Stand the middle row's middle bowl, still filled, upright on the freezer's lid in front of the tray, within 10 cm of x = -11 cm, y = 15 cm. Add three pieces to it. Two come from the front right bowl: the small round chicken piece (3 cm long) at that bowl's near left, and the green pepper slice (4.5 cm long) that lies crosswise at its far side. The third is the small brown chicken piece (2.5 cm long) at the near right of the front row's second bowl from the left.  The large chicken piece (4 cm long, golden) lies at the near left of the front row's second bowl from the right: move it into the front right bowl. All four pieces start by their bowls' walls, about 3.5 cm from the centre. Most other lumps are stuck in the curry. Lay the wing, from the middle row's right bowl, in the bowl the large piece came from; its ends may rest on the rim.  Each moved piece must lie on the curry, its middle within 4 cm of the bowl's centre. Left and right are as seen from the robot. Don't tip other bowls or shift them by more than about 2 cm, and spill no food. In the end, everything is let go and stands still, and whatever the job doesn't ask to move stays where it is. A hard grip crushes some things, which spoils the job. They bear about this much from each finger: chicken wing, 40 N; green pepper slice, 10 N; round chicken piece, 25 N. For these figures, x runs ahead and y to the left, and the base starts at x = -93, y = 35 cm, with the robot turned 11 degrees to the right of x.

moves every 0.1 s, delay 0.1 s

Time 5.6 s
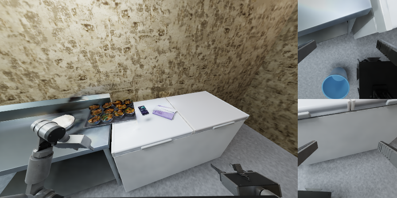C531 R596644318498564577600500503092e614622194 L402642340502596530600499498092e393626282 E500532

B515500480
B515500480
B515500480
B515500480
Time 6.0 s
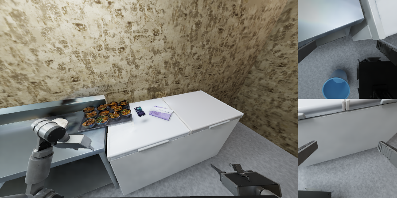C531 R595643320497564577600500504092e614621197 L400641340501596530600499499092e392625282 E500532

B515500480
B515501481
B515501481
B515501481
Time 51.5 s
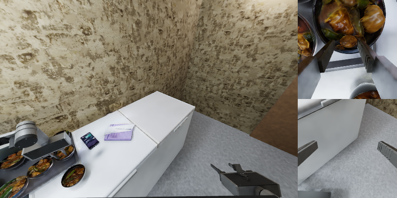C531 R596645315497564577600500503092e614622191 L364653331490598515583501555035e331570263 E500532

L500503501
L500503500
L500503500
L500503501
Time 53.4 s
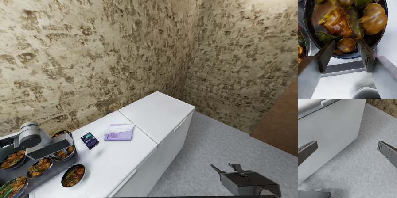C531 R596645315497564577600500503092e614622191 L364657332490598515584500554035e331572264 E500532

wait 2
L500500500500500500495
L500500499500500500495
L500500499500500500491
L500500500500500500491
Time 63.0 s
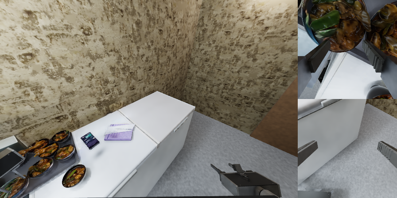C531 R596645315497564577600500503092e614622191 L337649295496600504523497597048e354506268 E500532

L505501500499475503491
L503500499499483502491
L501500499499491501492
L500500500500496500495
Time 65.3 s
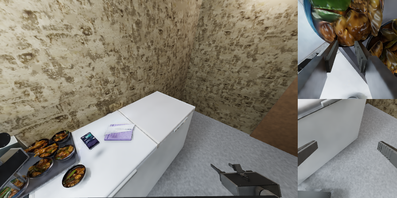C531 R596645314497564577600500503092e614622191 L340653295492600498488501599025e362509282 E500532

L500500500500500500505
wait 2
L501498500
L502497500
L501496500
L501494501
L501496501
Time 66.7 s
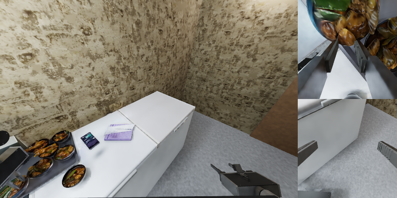C531 R596645314497564577600500503092e614622191 L340650296492600498488501599025e363506280 E500532

L500490501
L509491501500506499500
L518492501500511499500
L530496502500517500500
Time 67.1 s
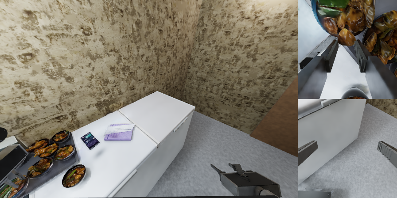C531 R596645315497564577600500503092e614622191 L343646295493600498493502600025e366503278 E500532

L540499503500523500500
L543500502500525500500
L543500503500526500500
L543500503500526500500
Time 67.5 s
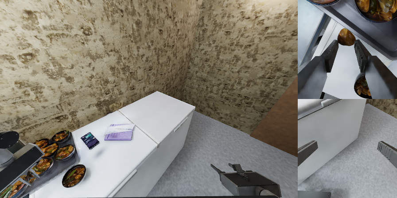C531 R596645314497564577600500503092e614622191 L361645297493600501527501596025e377499282 E500532

L544500502500525500500
L544499502500525499500
L544499503500526499500
L544500503500526500500
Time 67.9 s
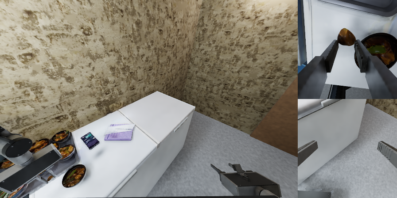C531 R596645314497564577600500503092e614622191 L380645299495600503562500579025e392498287 E500532

L543500502500525500500
L531508502500519500500
L520515501500513500500
L510518499500506500500
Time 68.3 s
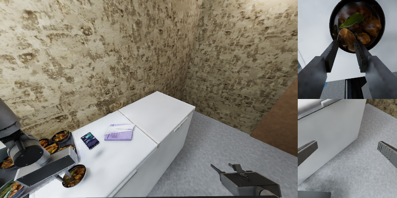C531 R596645314497564577600500503092e614622191 L396648300497600505584500555025e406500290 E500532

L502520499
L500515499
L500509499
L500504500e496504503
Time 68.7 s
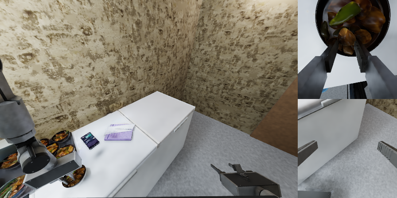C531 R596645314497564577600500503092e614622191 L398654300497600505585500552025e413507297 E500532

Le495500501
hold
hold
hold
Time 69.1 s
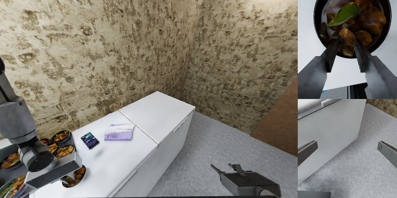C531 R596645314497564577600500503092e614622191 L398655300497600505586500552025e412507297 E500532

L500500500500500500514
L500500500500500500508
hold
hold
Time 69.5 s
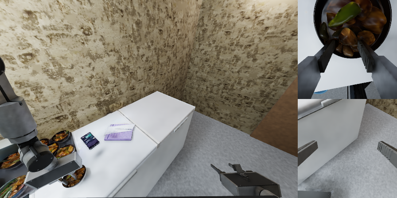C531 R596645314497564577600500503092e614622191 L398655300497600505586500552034e412507297 E500532

hold
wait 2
L500493500
L500486500
L486480500500502499540
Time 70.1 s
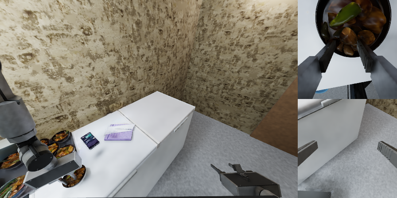C531 R596645314497564577600500503092e614622191 L398653300497600505586500552033e409506296 E500532

L472476498500504499540
L456484497500506498540
L442493496500509496527
L439496494500508496514
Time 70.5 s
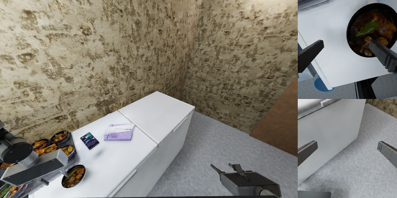C531 R597648316498564577600500503092e615625193 L383649301499600504590499544076e389501288 E500532

L439497494500508496500
L439497495500509496500
L440496496500509496500e438523440
L440496496501509496500e452527447
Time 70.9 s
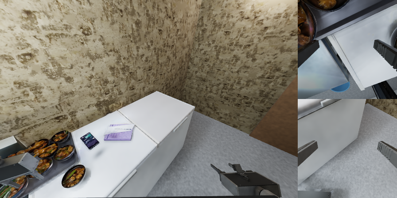C531 R597648317497564577600500503092e615625193 L354647298504600503595495530084e355506265 E500532

L440496496501508496500
L452504498500506496500
L462511500501505497500
L481516499500503499500
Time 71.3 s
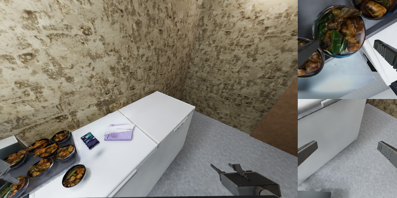C531 R596645315497564577600500503092e614622191 L329645292509600502598491519084e338515247 E500532

L497516501
L501509500
L501502500
hold
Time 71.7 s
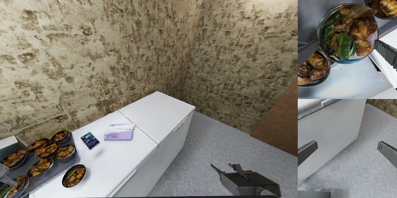C531 R596645315497564577600500503092e614622191 L327650292510599502598490518084e335520248 E500532

hold
L499506500500500502500
L499512500500500504500
L500510499
L500506499
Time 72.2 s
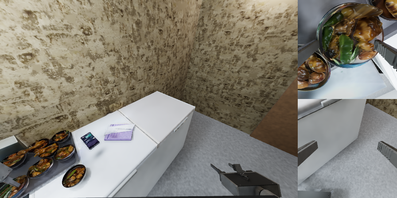C531 R596645315497564577600500503092e614622191 L326653292507600502598493518084e335520250 E500532

L500504500499500502500
L500502500499500504500
L501502499499500505500e510490517
L501502499499500505500e512490519
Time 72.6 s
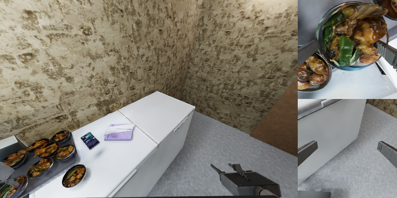C531 R596645315497564577600500503092e614622191 L326654293502600501598498518084e337519253 E500532

L500503498498501505500
L500502499499501505500
L499502499499500505500
L500502499499500505500
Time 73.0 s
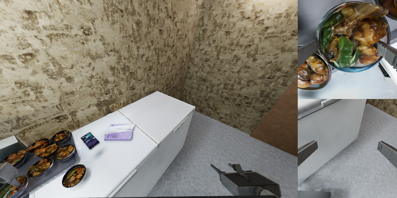C531 R596645315497564577600500503092e614622191 L326655293494600500598506518084e342515261 E500532

L500502499499501505500
L500502499498501505500
L500502499499500503500
hold
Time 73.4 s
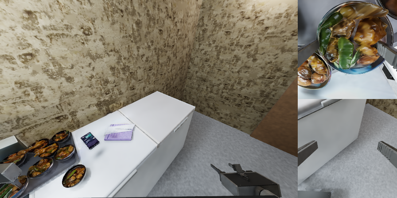C531 R596645314497564577600500503092e614622191 L326656293487599498598513517084e348513270 E500532

hold
hold
hold
L501493500
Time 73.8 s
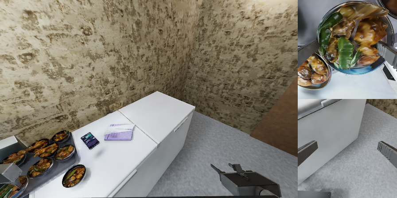C531 R596645315497564577600500503092e614622191 L326656293487599498598513517084e349513270 E500532

L501486500
L502474503500500500460
L504465506500499499460
L507475511504486496460
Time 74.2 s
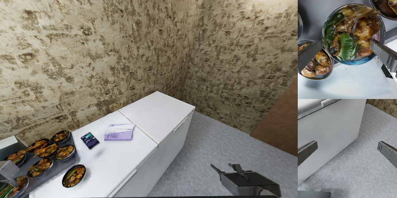C531 R596645315497564577600500503092e614622191 L327648293488599497597513518067e349509265 E500532

L509488513507473493464
L511494515508470492478
L513497517508470491491
L514498518507470491500
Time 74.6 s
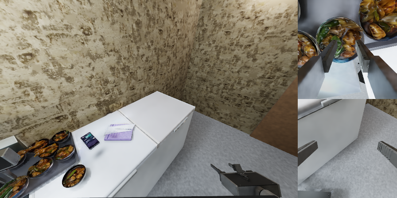C531 R596645315497564577600500503092e614622191 L331643298497600504584500554028e347507258 E500532

L514498518507469492500
L513499517508469492500
L512500517508470491500e497501495
L509509514505478494500
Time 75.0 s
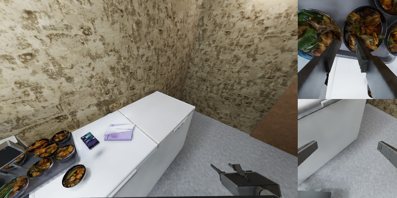C531 R596645315497564577600500503092e614622191 L337643306505598517548483586026e346508256 E500532

L507519510503486496500
L504520503502493498500
L502517500
L501509499
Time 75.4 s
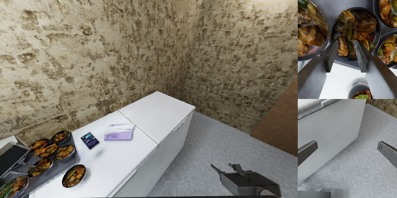C531 R596645315497564577600500503092e614622191 L339649310506597523530476592025e344511259 E500532

L500502499
hold
hold
L500503501
L499507501500501500500
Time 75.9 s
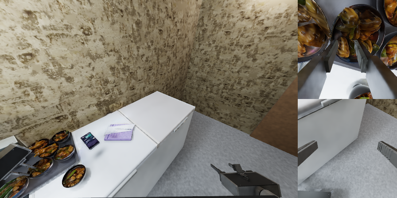C531 R596645315497564577600500503092e614622191 L339651310507597523530476592025e343513260 E500532

L500509501
L501508501
L500507501
L500506501
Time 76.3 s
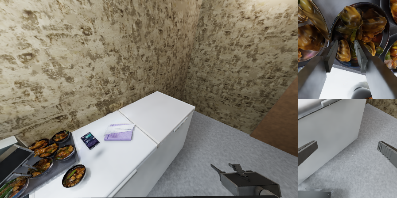C531 R596645315497564577600500503092e614622191 L339654310507597523531476592025e342515262 E500532

L501505501
L501504501
L500502500499500500491
L500501500500500500491
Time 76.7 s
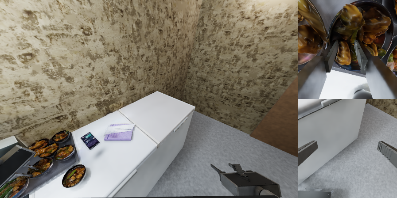C531 R596645315497564577600500503092e614622191 L339656311507597523531476592023e342517263 E500532

L500500500500500500486
L500500500500500500488
L500499500500500500494
L500499500500500500495
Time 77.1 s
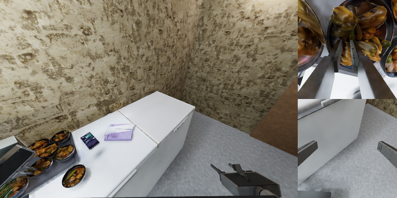C531 R596645315497564577600500503092e614622191 L339656311507597523531476592013e342517263 E500532

L500500500500500500495
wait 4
L500499500
L500497500
L500496500
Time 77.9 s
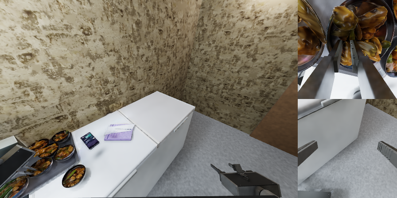C531 R596645315497564577600500503092e614622191 L339657311507597523531476592013e342517263 E500532

L500495500
L500493500
L500491500
L500495500
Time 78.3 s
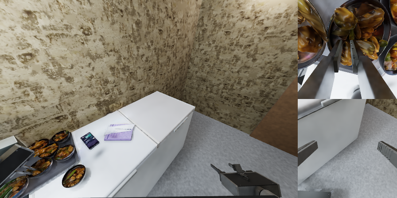C531 R596645315497564577600500503092e614622191 L339654311507597523531476592012e342516262 E500532

hold
hold
hold
L500495500
L500491500
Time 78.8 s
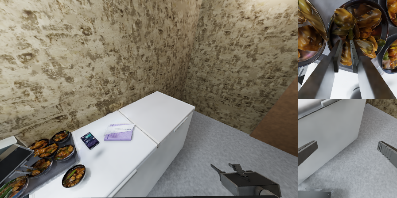C531 R596645315497564577600500503092e614622191 L339653311507597523531476592012e343514262 E500532

L504485506
L507481510500499500490
L516488522500496500490
L524497532500495500490
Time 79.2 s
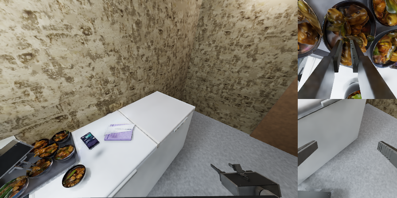C531 R596645315497564577600500504092e614622191 L342647315506597523529476593012e347511263 E500532

L527501534500496500490
L528501534500495500490
L525503531500495500490
L520508526499496500490
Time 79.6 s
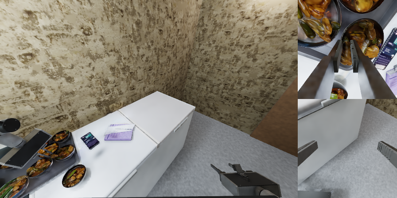C531 R596645314497564577600500503092e614622191 L354647330505597524522475594013e355510276 E500532

L511514514
L503519502
L500515499
L500510500
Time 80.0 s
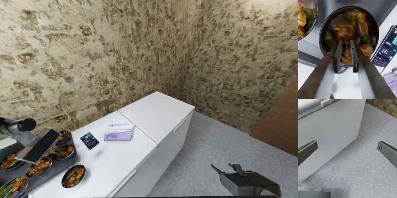C531 R597648316498564577600500503092e615625193 L359655338504597524520476595013e361517287 E500532

L500504500
hold
hold
hold
L500500500500500500514
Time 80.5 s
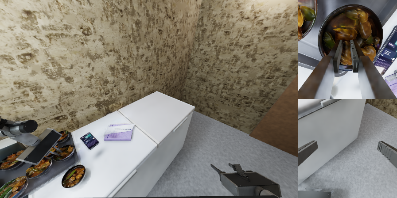C531 R597648316498564577600500503092e615625193 L359657338505597524520476595013e361518288 E500532

L500500500500500500512
L500500500500500500506
hold
hold
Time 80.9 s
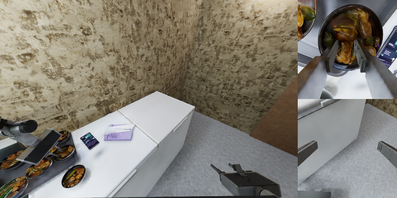C531 R597648316498564577600500503092e615625193 L359657338505597524520476595024e361518288 E500532

hold
L500493500
L500487500
L497477502500501501521
L493468502500502501521
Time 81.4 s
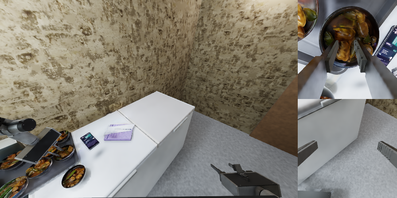C531 R597648316498564577600500503092e615625193 L359653338504597524520476595029e360516286 E500532

L490478502499515503512
L488491503498527506500
L485499502497529506500
L483501503497530506500e477519490
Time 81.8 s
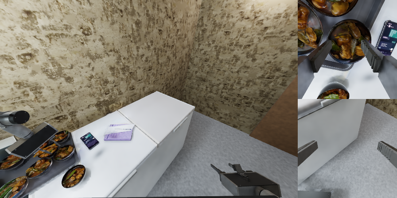C531 R597648316498564577600500503092e615625193 L354646339504598520546480586045e357514280 E500532

L482502503497530506500
L481503502497530507500
L481503502497530507500
L482503502497530506500
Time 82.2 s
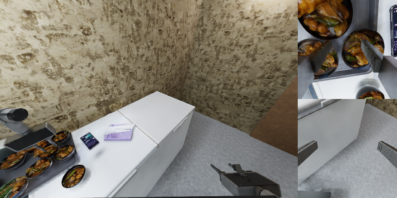C531 R597648316498564577600500503092e615625193 L346646341502599514583491556045e349522277 E500532

L482503502497530506500
L481503502497530506500
L481503502497530506500
L481503502497530507500
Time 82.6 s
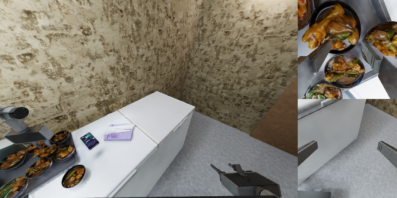C531 R597648316498564577600500503092e615625193 L338647342497599510599502511045e345529277 E500532

L481503502497530507500
L481503502497530507500
L483503502497527506500
L485502502498523505500
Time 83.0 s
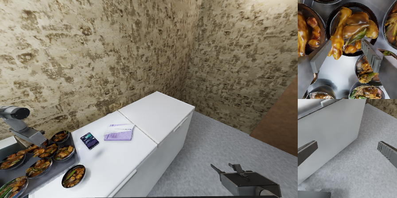C531 R597648316498564577600500503092e615625193 L329648343491599508593512465045e343534278 E500532

L490502500499515503500
L494501500499509502500
L497500501499505501500
hold
